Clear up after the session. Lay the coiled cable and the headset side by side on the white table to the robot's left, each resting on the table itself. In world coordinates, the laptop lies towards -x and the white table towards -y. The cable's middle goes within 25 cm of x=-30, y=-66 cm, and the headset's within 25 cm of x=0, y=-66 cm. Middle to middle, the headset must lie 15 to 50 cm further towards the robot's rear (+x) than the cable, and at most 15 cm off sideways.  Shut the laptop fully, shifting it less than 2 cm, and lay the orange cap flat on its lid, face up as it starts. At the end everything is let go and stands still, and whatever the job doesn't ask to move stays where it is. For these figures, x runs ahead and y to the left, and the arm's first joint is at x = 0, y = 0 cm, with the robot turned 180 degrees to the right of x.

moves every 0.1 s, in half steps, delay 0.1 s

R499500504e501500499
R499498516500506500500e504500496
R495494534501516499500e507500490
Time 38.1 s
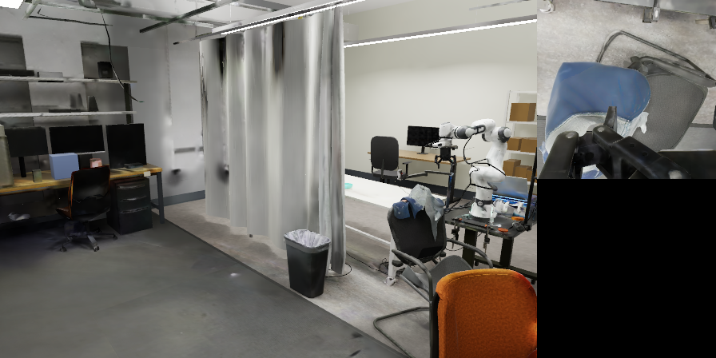C513 R834635936505600491572491431088e947571976

R494490558501526499500e514498483
R493486582501536496500e516498474
R498480603501546496500e520498467
R504472620503554494500e520496459
R514468635503560491500e520496450
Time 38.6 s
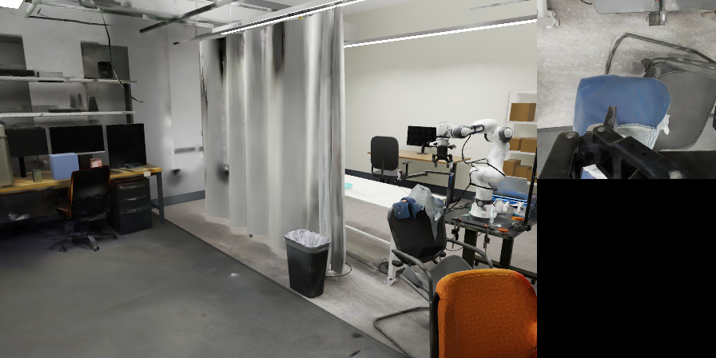C513 R833634949503600491558490419088e950571972

R526464647503568491500e519494443
R539462656503574489500e514494436
R553460661503580489500e508492430
R567458664501586487500e501492426
R583456662500590486500e493490424
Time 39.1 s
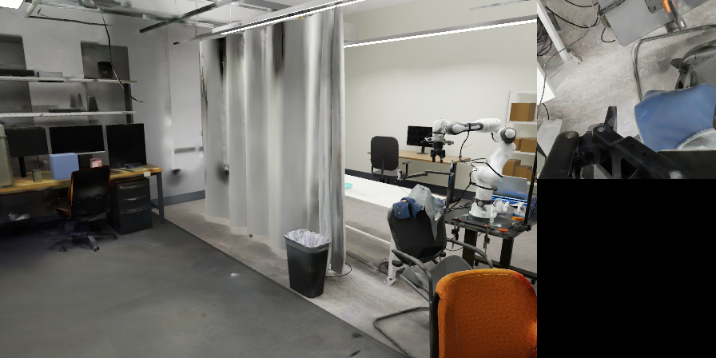C513 R838629979502600490516490402088e954571963

R600456659498592487500e484490421
R615456652497596486500e476490421
R629454643495598487500e466490423
R642454630494600486500e457490426
R653454615493600487500e449488432
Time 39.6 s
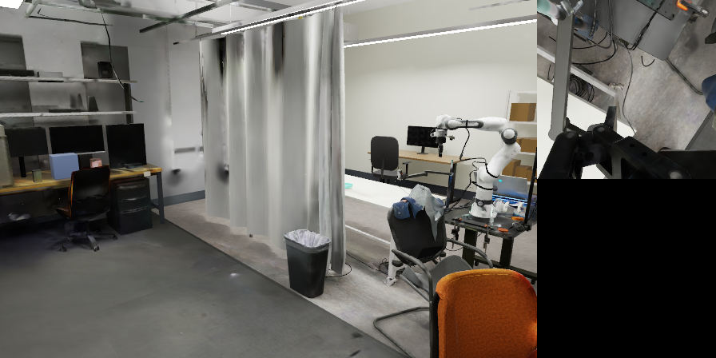C513 R860623999502599489456491411088e954571948

R661454598493600487500e443490438
R667454580491600489500e438490446
R670454563490600490500e434490453
R669454546490598490500e431490462
R666454529488594492500e430490472
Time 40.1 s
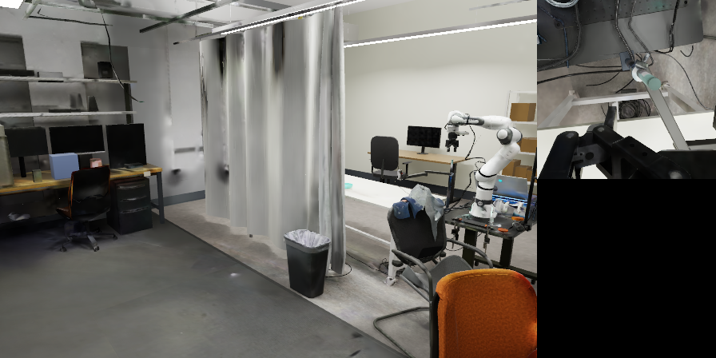C513 R894616999499599486411493456088e946570936

R660456512488592492500e430490480
R650458499487588493500e432490487
R641460488489582495500e435490496
R627462480489578495500e438492501
R614464473489572497500e444492507
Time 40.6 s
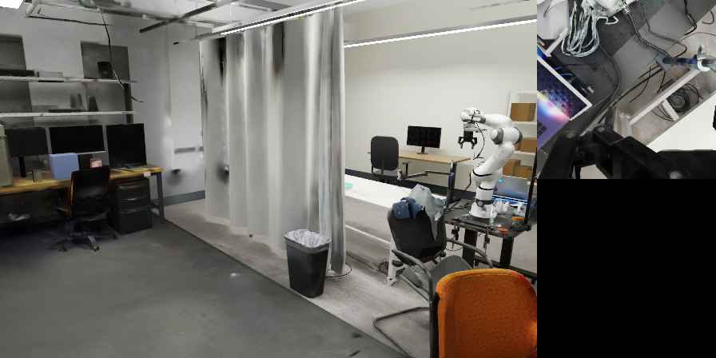C513 R927611999494599484401496511088e936569929

R598466469489566497500e449492510
R584468467490558499500e455492512
R569472469490550499500e461494515
R552474472492542500500e468494516
R535478478492532500500e475494518
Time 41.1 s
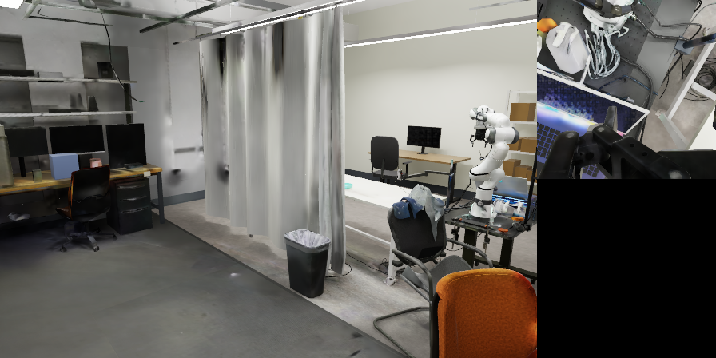C513 R949606999490598484414499550088e928569928

R519480485493522502500e483494517
R505484491493514502500e489494517
R496486496494508503500
R491488497496506502500
R491488497496504502500
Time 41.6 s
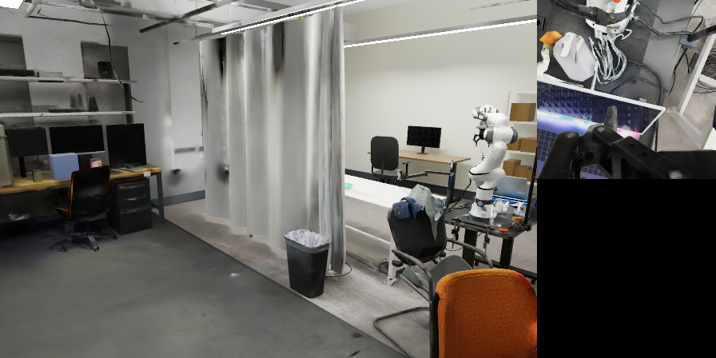C513 R952606999489598484418500557088e925569929

R493486496496504502500
R493488496496504502500
R494488497
R497492500
R500496500
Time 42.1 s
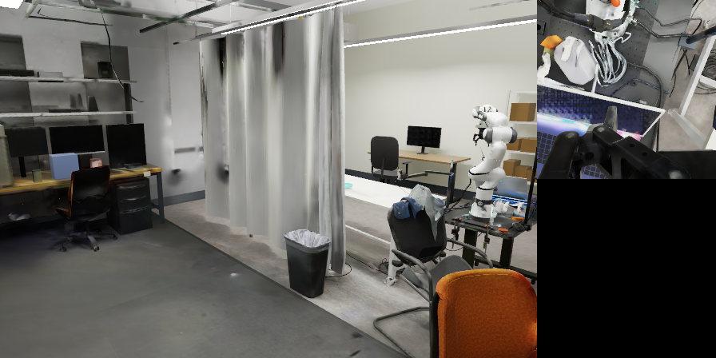C513 R951604999488598482419501558088e925568930

hold
hold
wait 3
R505532489503502497500
R511564480506506497500
R520618464511512491500
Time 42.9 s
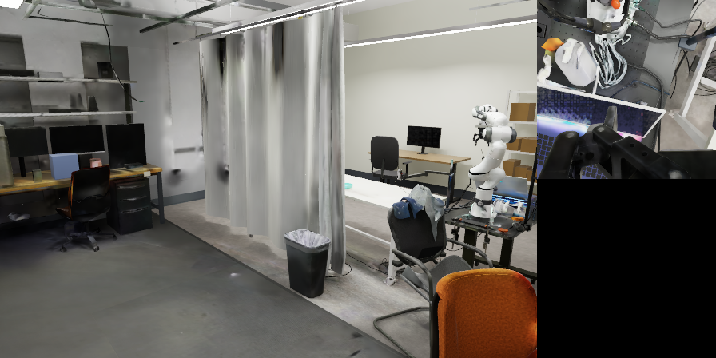C513 R952606999488597481420501559088e924569928

R529660450515518487500
R534688436519520483500
R534700427521520481500
R532704426524520481500
R529704429524518481500
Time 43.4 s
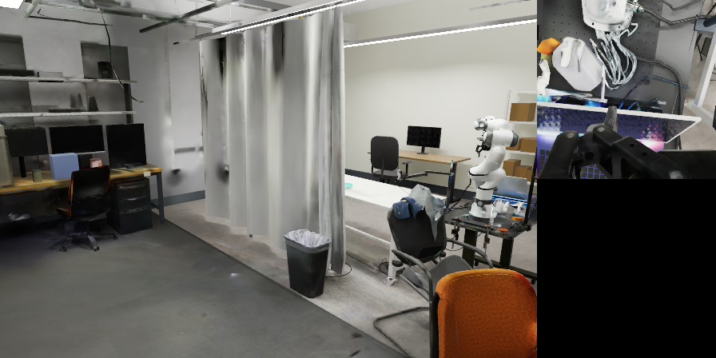C513 R958631999491599487428503569088e919574917

R527686446522514483500
R523668461519510485500
R522644488515504490500e507536452
R526628508511500491500e529508484
R536586529508496494500
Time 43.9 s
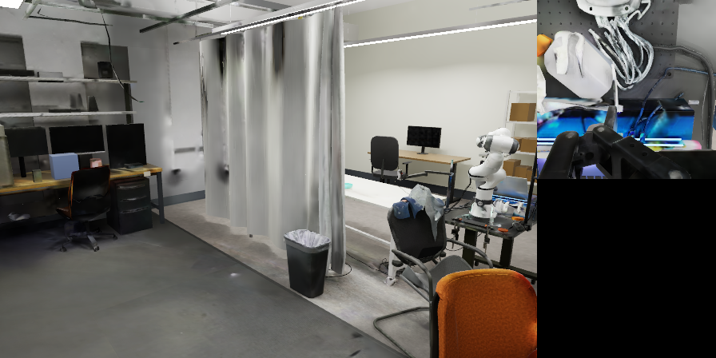C513 R964661999497600496436502577088e913582905

R542548546507494496500
R552512558503494497500
R561488564501494496500
R582468582500492497500
R603456598500492497500
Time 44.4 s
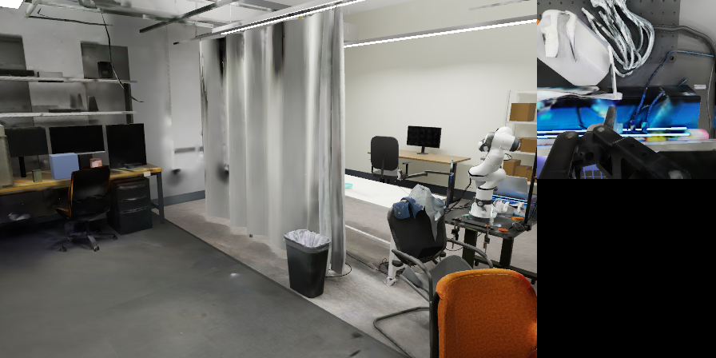C513 R972666999498600499437500577088e920576913

R624458616501494496500
R637466626500494497500
R644484633500494497500
R649500637498496496500
R649522637498496496500
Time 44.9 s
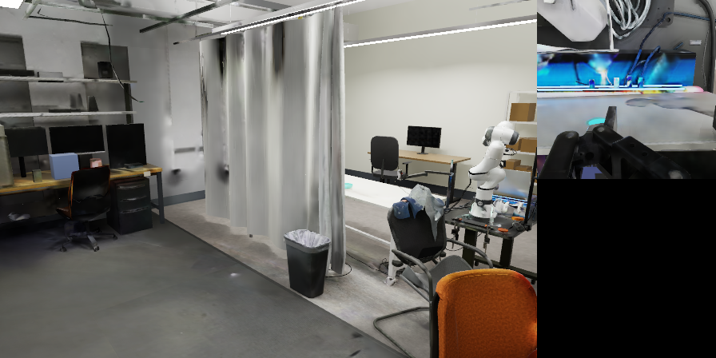C513 R992657999497600499436499577088e930568935

R647538635498494493500
R646558631498494493500
R643572628498494493500
R636592619498494493500
R630606613498494490500
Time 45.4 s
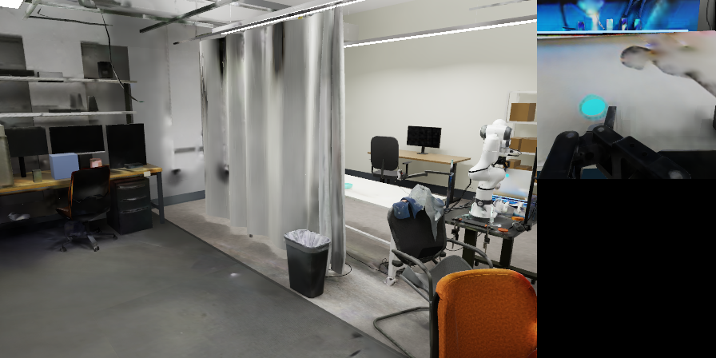C513 R999665999495600500437497577088e938568967

R620622601498494490500
R611634589497494492500
R597646576497494492500
R585654565498494493500
R566650549498492493500
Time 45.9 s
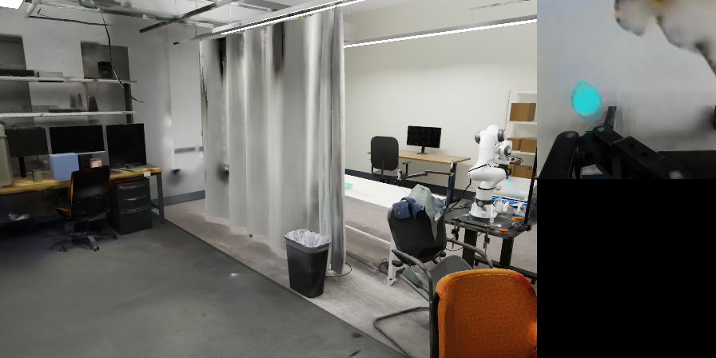C513 R999688999497600499437499578088e946580994

R553640537500492494500
R537606525500492494500
R529574516501494496500e511546546
R523548514503494494500e502532532
R520534511503494494500
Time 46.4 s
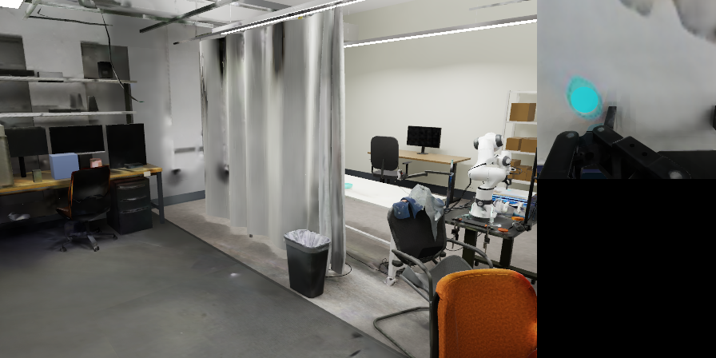C513 R999708999497600497437500577088e951591999

R517530508501492493500
R514532505501492493500
R513532504501494493500
R511532503501494493500
R513532501501494493500
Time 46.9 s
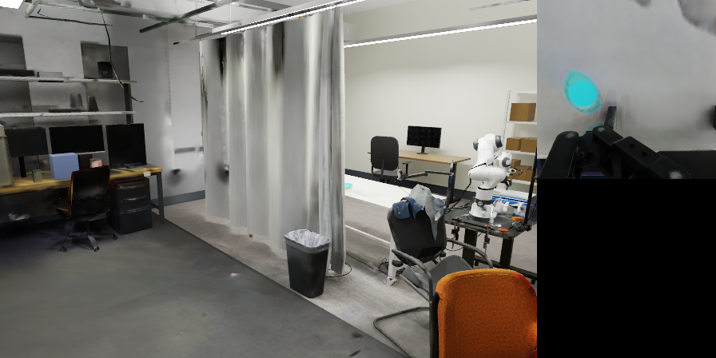C513 R999710999497600498437499577088e952592999

R511532500501494493500
R511532500500492494500
R510532498500492494500
R510532498500492494500
R510532498500494494500
R504500493500494494500
R500466486500494494500
R488418466500494494500
R472370445500494494500
R443366401496492502500
R416380359492492509500
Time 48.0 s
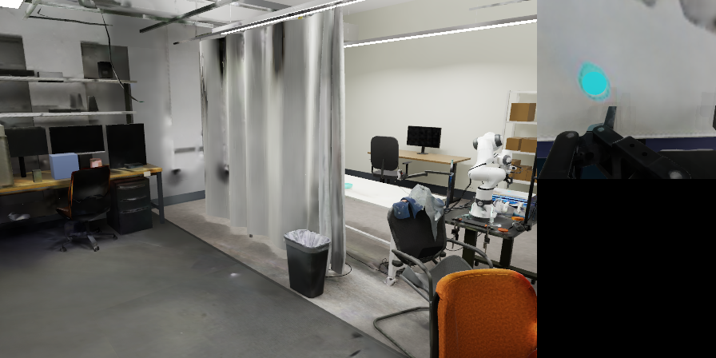C513 R999702999499600498436501577088e950589999

R397420327489492514500
R387454312488492516500
R382476307488490516500
R378486312489490514500
R377486316490490516500
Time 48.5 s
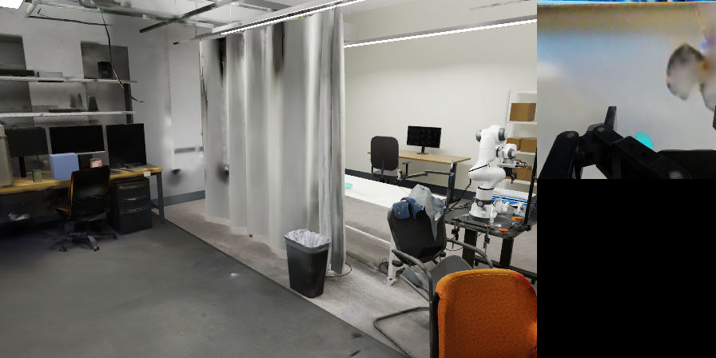C513 R999689999491599487433503574088e943573980

R377486322493490516500
R377486325495490517500
R379490326496490516500
R379500329502492510500
R380510333504492504500
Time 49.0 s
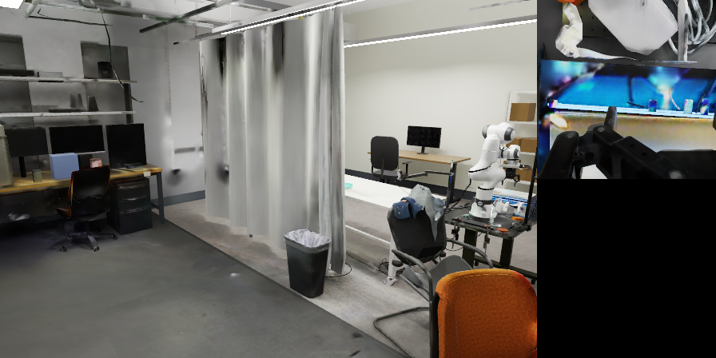C513 R999687999481596477431504573088e937567952

R388516360508492500500
R396516386510492498500
R421510435511492497500e447542347
R446506473508492497500e468536392
R465504497508492497500
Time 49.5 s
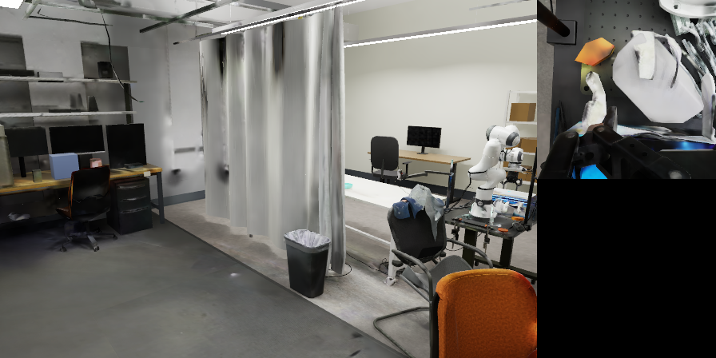C513 R994689984480596479431502573088e929569928

R473506505506492497500
R478510506504492498500
R480510506503492500500
R483508506503494500500
R490504504
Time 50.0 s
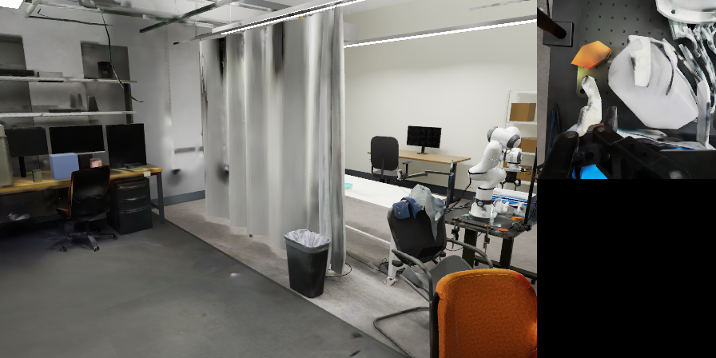C513 R991689985481596479430501571088e927571922

R496502502
hold
hold
hold
hold
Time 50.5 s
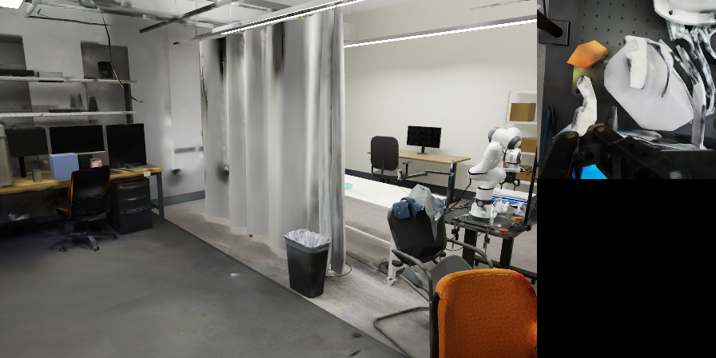C513 R990690985481596481429500570088e927572919

hold
hold
hold
hold
hold
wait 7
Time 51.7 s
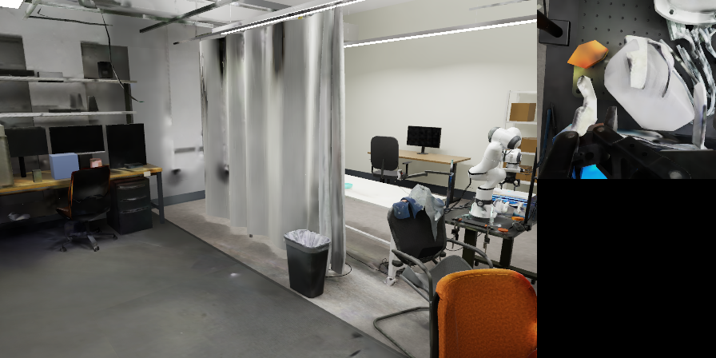C513 R991690985481596480429501570088e928572920

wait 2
R494528492
R485560483
R477590475
R468606470e531496516
R468602472e537496519
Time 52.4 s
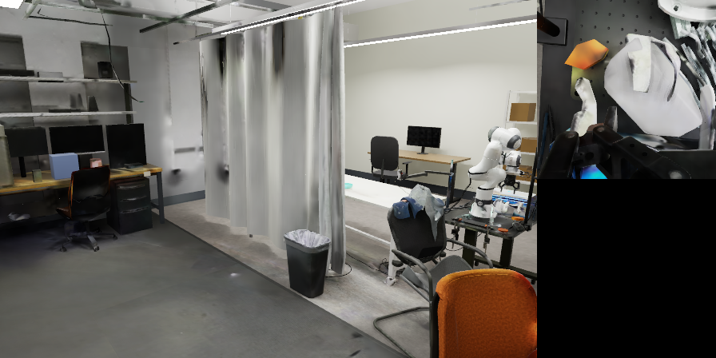C513 R990699982482596480429501571088e930571923

R471592481
R474582489
R476576491
R483554492
R487534496
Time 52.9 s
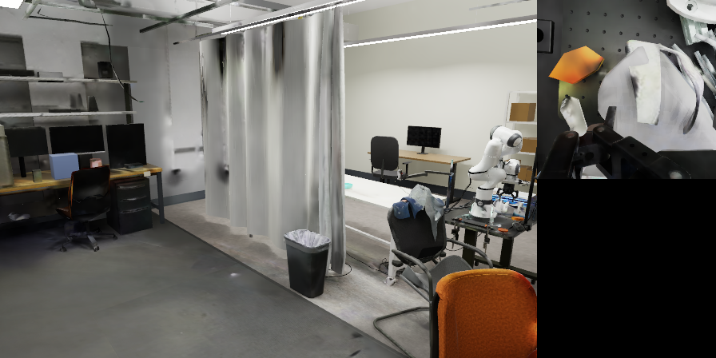C513 R986713979481596481430500571088e935569928

R493518499497496500460
R493508502500496500460
R492504503501496501460e504504490
R492504503501498501460
R492502503501498501460
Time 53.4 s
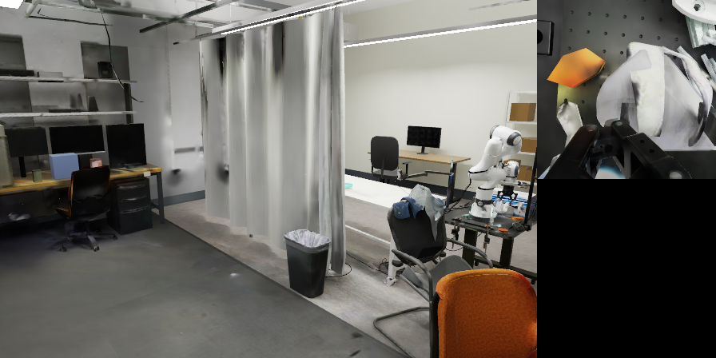C513 R986716978482596480429501570062e937568933

R494502500501500501460
R494502500500500500460
R494502500500500500460
R494502500
R494502500
R494502500
R494502500
R494502500
R494502500
R494502500
R494502500
R494502500
R494502500
R494502500
R494502500
R494468500
R494436500
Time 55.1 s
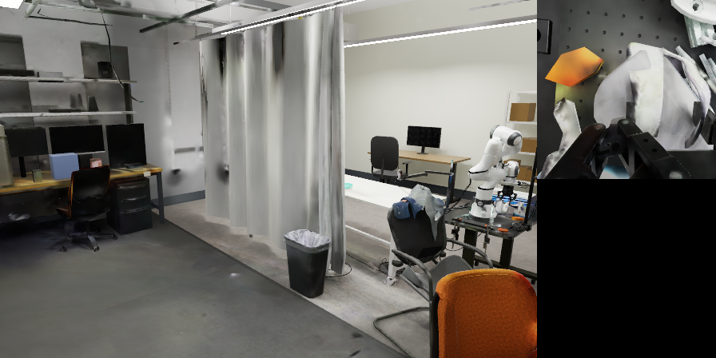C513 R986716979482596480429501570058e936569931

R490396510
R489366523e436556353
R473350563507502498490e452556368
R453346599507502498490
R421370632507504501490
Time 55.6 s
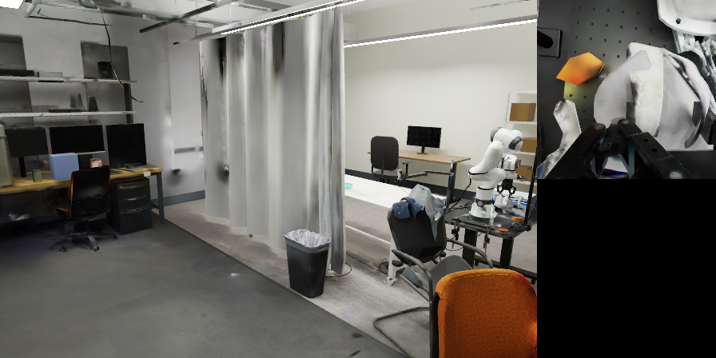C513 R984701983482596478428503570058e932573919

R400396651504506501490
R385432655500510503490
R378458654497512503490
R378476651494514503490
R383486657494514500490
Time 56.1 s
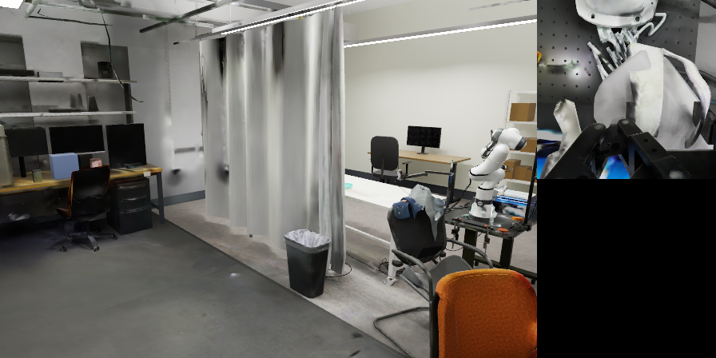C513 R962687999481597484432499574058e935573921

R386490660494514500490
R386492665494514500490
R386494668494516500490
R385496670494516500490
R384496671496516499490
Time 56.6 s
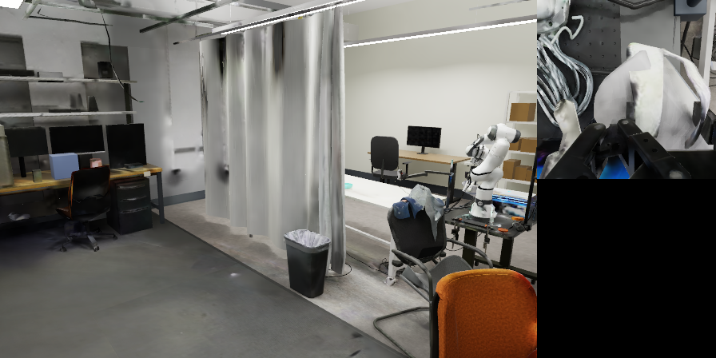C513 R939687999479597485439499579058e936567945

R382496672496516499490
R378498674496516499490
R375498674496516502490
R370502671496516502490
R364508669496516502490
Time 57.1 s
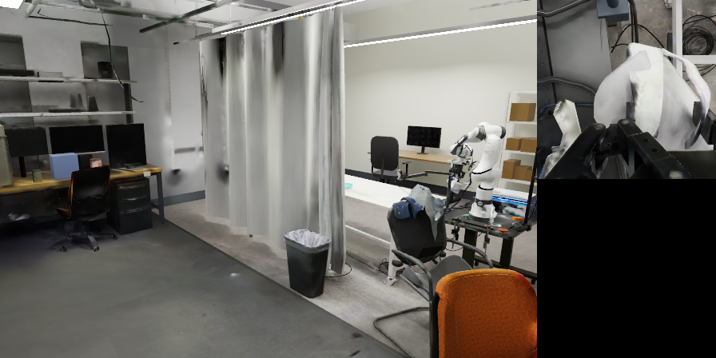C513 R917688999478597487447500585058e926568972

R354516656496516502490
R343520646497516503490
R332530627496516504490
R324536614496516504490
R317546596496516504490
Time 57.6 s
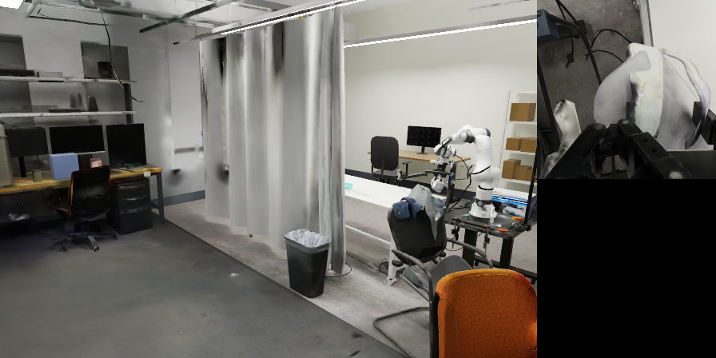C513 R893693999478597488454501589058e913576991

R312554581497516506490
R309562567499518504490
R308566560499518504490
R330570551497516506490
R351574546499512507490
